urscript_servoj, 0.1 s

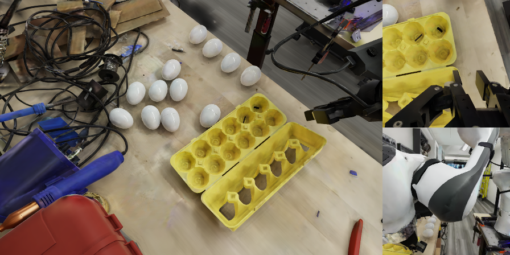R joints 39 32 -1 -104 -30 117 -18, 510 280 93, 7 -51 -86, -95 22 -21, 26. Camera 909 320 603, -31 -34 -89, -74 67 0
servoj([0.6824, 0.5572, -0.0100, -1.8106, -0.5188, 2.0386, -0.3110])
rq_move(179)

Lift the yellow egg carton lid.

servoj([0.6906, 0.5762, -0.0094, -1.7945, -0.5407, 2.0277, -0.3274])
